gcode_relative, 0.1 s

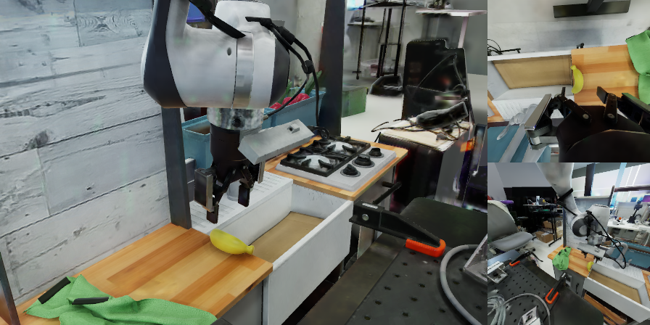R 611 -150 80, 10 0 -100, 2 100 0, 73. Camera 180 321 434, 60 -71 -38, -76 -64 0

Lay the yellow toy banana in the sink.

G91 G1 X0.3 Y0.6 Z-6.9 A-0.1 B0.1 C0.1 S61.7
